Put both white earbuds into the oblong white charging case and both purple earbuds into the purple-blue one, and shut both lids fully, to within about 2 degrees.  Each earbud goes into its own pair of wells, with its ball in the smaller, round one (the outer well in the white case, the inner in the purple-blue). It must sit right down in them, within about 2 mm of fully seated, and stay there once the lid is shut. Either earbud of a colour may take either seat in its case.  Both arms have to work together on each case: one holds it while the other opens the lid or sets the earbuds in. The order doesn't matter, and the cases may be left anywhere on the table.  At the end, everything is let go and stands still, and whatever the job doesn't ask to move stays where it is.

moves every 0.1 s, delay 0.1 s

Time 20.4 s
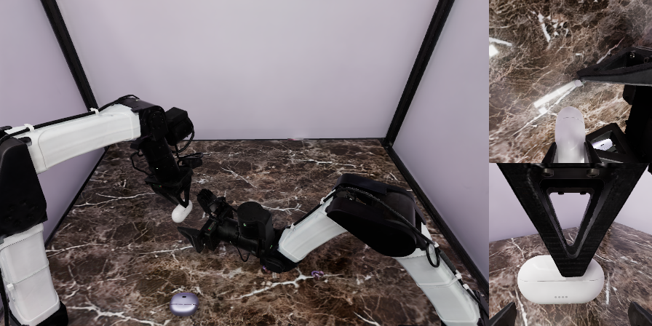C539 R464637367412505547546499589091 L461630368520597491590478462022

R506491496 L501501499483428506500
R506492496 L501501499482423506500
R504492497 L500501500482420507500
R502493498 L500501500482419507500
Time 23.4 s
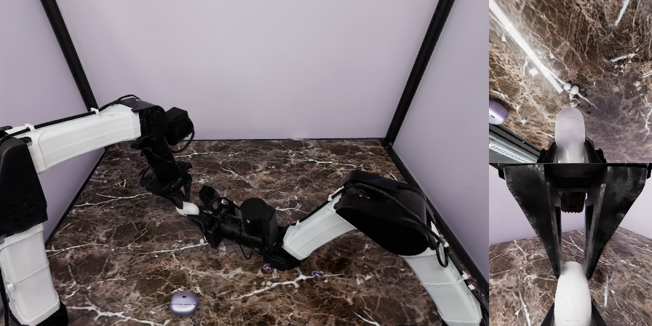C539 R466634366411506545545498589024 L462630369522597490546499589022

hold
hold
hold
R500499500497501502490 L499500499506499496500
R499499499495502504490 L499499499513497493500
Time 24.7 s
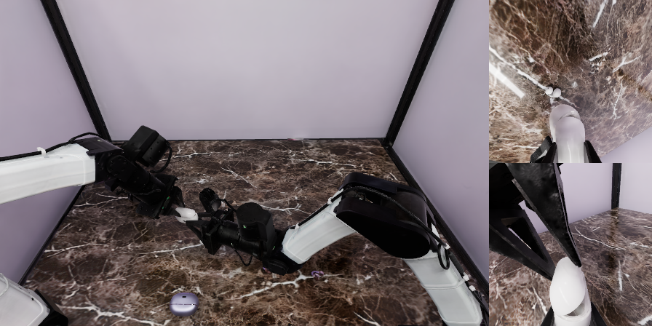C539 R465637363412511546547516587024 L460633366540587529530458585022

R501488506492507511490 L502486508527493488500
R501488506492506510490 L502487507526493488500
R501488506492506510490 L501487507526493488500
R500488505493506510490 L501487506526493488500
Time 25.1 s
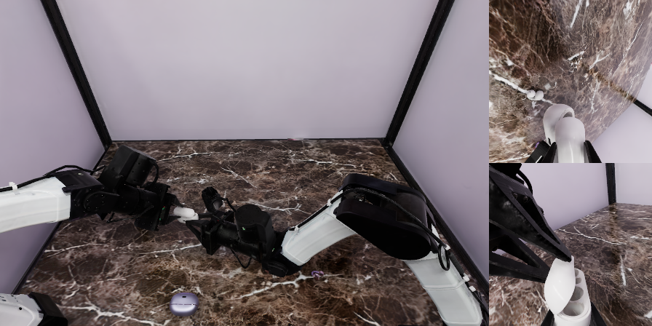C539 R465638363413512548549526583024 L460632365546574550519437575022

R500487505493507510490 L501487506526493488500
R500487505493507511490 L501486505526493488500
R500486505493507511490 L501486505526493487500
R499486505493506511490 L501486505527493487500
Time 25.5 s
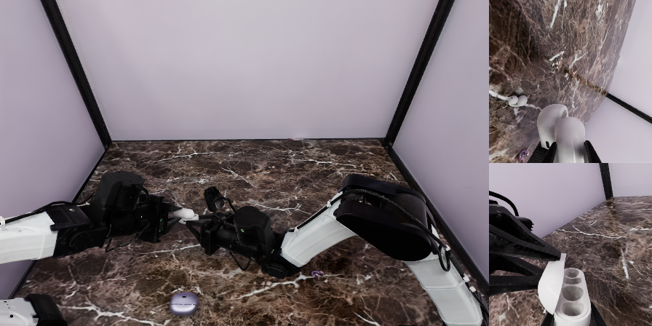C539 R465638363414512550551536578024 L460633365550556567507421561022

R499485505495505509490 L501485505520495490500
R499484505498504508490 L500484506514496494500
R499483505500504507490 L501484506509498497500
R499484505502504506490 L501484506507498497500
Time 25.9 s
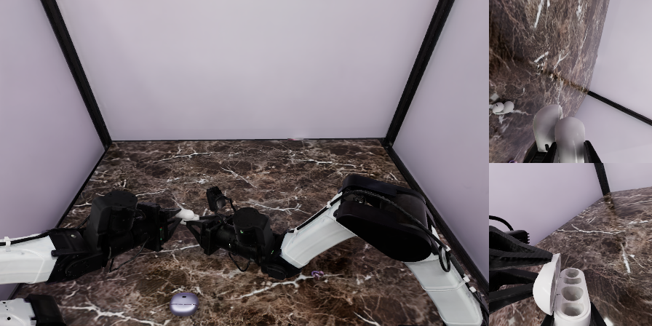C539 R465639363415513551551542575024 L460633364550545574500414551022

R498484505502504506490 L501485506507499497500
R499484505503503506490 L500485506507499497500
R498485504503503505490 L500486505506498497500
R498487503503502504490 L501488504504499497500
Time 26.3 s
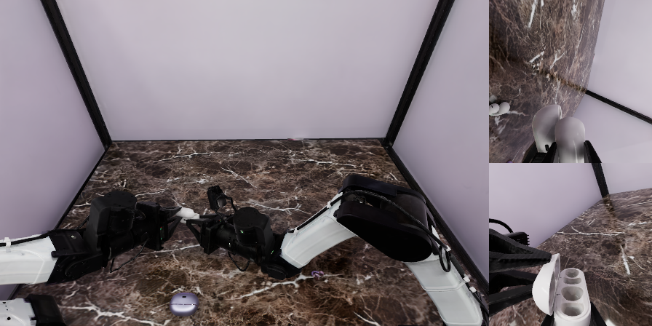C539 R466637363415511552552543574024 L460631365551542575501412548022

R498489502502502503490 L500491503503498497500
R498492501502501503490 L500493502501498498500
R498494500 L500495501
R498496499
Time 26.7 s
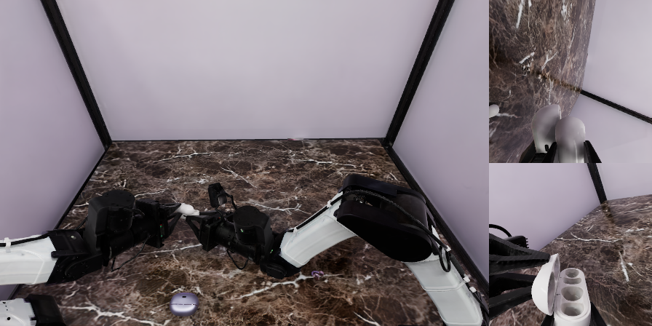C539 R466635364416509554552543574024 L460629366550539578499411545022

R498498499
R499499499
hold
hold
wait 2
